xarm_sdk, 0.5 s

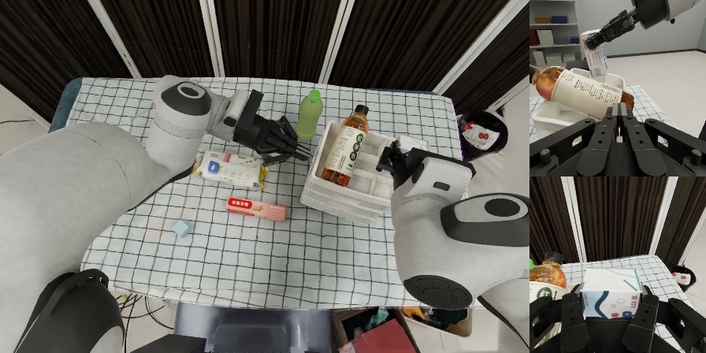R 557 -284 329, 85 -20 -49, -22 -98 1, 50. L 553 -66 283, -22 -94 -26, -97 23 0, 1. Camera 261 -10 861, 36 3 -93, 10 -99 0
right.set_servo_cartesian([557.3, -284.3, 329.4, 178.2, -60.9, -11.2])
right.set_gripper_position(502)
left.set_servo_cartesian([552.6, -66.4, 282.5, 179.4, -75.0, -102.6])
left.set_gripper_position(12)

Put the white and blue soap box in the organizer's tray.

right.set_servo_cartesian([560.4, -279.6, 327.9, 178.7, -61.8, -12.2])
right.set_gripper_position(102)
left.set_servo_cartesian([552.7, -66.4, 282.4, 179.4, -74.9, -102.5])
left.set_gripper_position(7)
